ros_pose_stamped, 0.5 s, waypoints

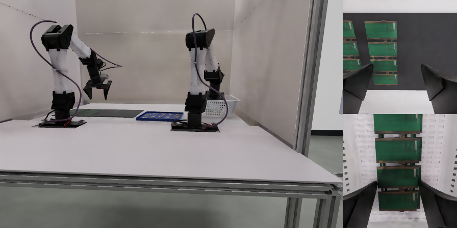R 331 -422 25, 63 -2 -78, -3 -100 0, 79. L 336 279 98, 49 0 -87, -1 -100 0, 94. Camera -890 -273 226, 98 8 -18, 8 -100 0
right_pose: {position: {x: 0.3308, y: -0.4216, z: 0.0251}, orientation: {x: 0.943, y: -0.013, z: 0.332, w: 0.004}}
right_gripper: {position: 0.0786}
left_pose: {position: {x: 0.3360, y: 0.2793, z: 0.0979}, orientation: {x: -0.968, y: 0.004, z: -0.252, w: 0.000}}
left_gripper: {position: 0.0942}

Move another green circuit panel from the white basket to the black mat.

right_pose: {position: {x: 0.3311, y: -0.4217, z: 0.0478}, orientation: {x: 0.943, y: -0.013, z: 0.332, w: 0.004}}
right_gripper: {position: 0.0728}
left_gripper: {position: 0.0946}
